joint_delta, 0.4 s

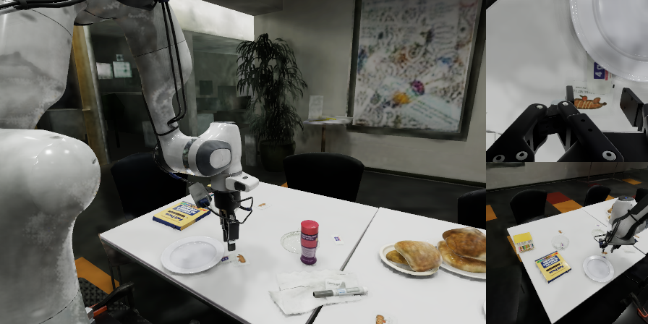R joints 18 21 -15 -141 8 158 34, 457 2 60, -7 -4 -100, 64 77 -7, 53. Camera -108 -440 509, 79 54 -28, 56 -83 -3

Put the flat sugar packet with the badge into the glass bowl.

R493501504506502510486499
